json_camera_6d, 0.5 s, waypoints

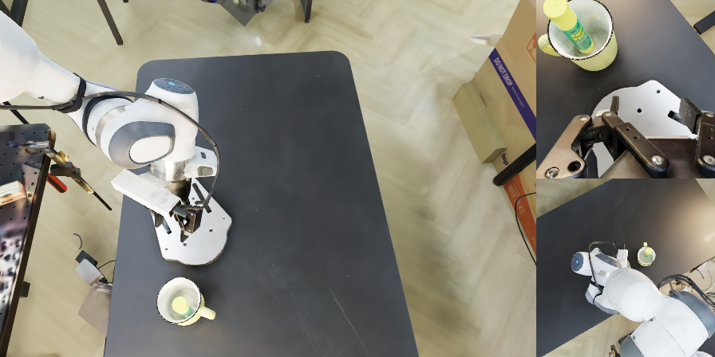R -216 117 830, -16 81 57, -86 -40 32, 65. Camera 907, 0 -46 -89
{"arm": {"position": [-0.216, 0.117, 0.830], "rotation": [-0.482, 0.438, -0.759, -0.860, -0.400, 0.316], "gripper": 0.065}}

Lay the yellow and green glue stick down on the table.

{"arm": {"position": [-0.173, 0.208, 0.751], "rotation": [-0.153, 0.290, -0.945, -0.976, -0.194, 0.098], "gripper": 0.066}}
